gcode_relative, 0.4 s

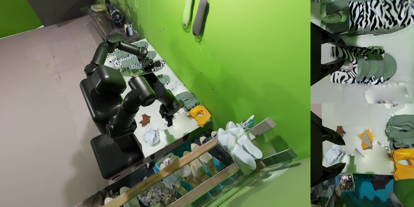R 323 -221 138, 1 0 -100, 0 -100 0, 66. L 431 273 21, 1 0 -100, 0 -100 0, 49. Camera 16 -601 1225, 25 44 -86, 87 -49 0

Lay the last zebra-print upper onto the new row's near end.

T1 G91 G1 X0.0 Y0.0 Z0.0 A0.0 B0.0 C0.0 S67.4
T2 G91 G1 X0.5 Y0.0 Z-0.2 A0.0 B0.0 C0.0 S42.6
